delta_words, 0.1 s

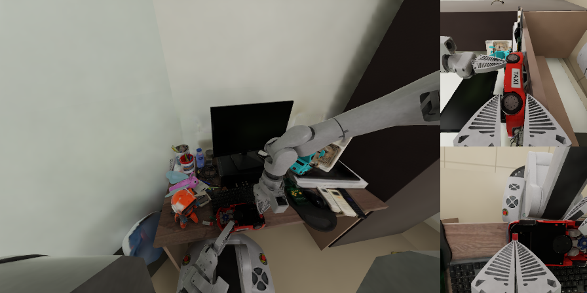R 187 564 319, 0 100 2, -99 0 -11, 0. L 42 603 260, 61 -1 79, 1 100 1, 52. Base. Camera 645, 0 55 84, 100 1 0

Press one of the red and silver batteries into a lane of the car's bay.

R down 2 tipaway 0 L right 0 tipaway 0 close 39 B500500500
